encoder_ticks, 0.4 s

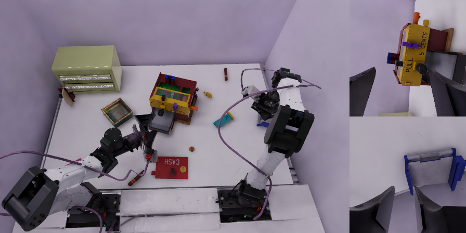R joints -21 111 93 -70 -9 -83, 343 -448 106, 9 13 -99, 88 -48 2, 32. L joints -38 67 19 43 24 76, 264 52 188, 46 -88 -10, -30 -5 -95, 86. Camera -156 -6 958, 51 -3 -86, -4 -100 1
1804,3312,3110,1246,1945,1109,32,1614,2814,2259,2532,2323,2909,86

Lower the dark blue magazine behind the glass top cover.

1795,3330,3110,1260,2001,1002,30,1615,2814,2259,2532,2324,2910,86
